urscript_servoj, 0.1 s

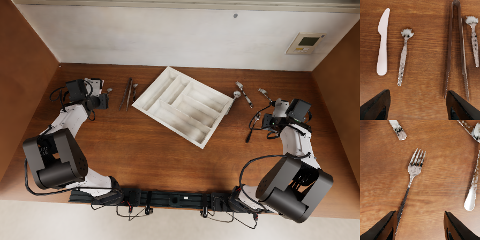R joints -29 85 55 -27 -10 -18, 340 -405 121, 55 -11 -83, -16 -99 2, 43. L joints 20 92 60 -13 10 16, 420 378 129, 68 7 -73, 5 -100 -5, 51. Camera -29 -22 819, 45 2 -89, 5 -100 0
servoj([-0.5115, 1.4895, 0.9562, -0.4649, -0.1818, -0.3147]) # right
rq_move(139) # right
servoj([0.3520, 1.6045, 1.0442, -0.2315, 0.1724, 0.2731]) # left
rq_move(115) # left

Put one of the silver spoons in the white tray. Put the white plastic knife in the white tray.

servoj([-0.5476, 1.6775, 1.2241, -0.6175, -0.1285, -0.3179]) # right
rq_move(141) # right
servoj([0.3696, 1.7803, 1.3146, -0.3908, 0.1466, 0.2966]) # left
rq_move(116) # left
